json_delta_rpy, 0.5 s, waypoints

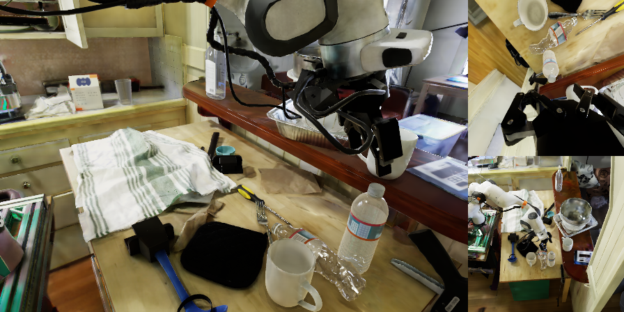R 684 -314 250, 35 -12 -93, 34 94 0, 87. Camera 285 -588 467, 40 79 -46, 90 -43 4

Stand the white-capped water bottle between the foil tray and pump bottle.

{"arm": {"position": {"x": 24.7, "y": -13.9, "z": -57.4}, "rotation": {"roll": -0.1, "pitch": 0.4, "yaw": 0.0}, "grip": 0.62}}
